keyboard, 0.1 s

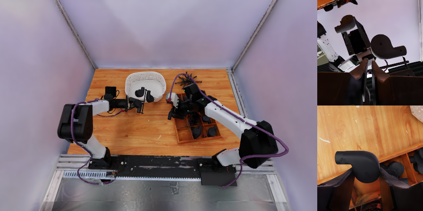R 81 727 375, -68 71 18, 21 -4 98, 40. L -113 693 430, 95 29 15, -5 -33 94, 4. Camera 853, -2 86 51, 100 2 0

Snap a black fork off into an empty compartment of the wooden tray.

R> d7 f1 w1 l2 x40 L> a1 r1 w1 x4
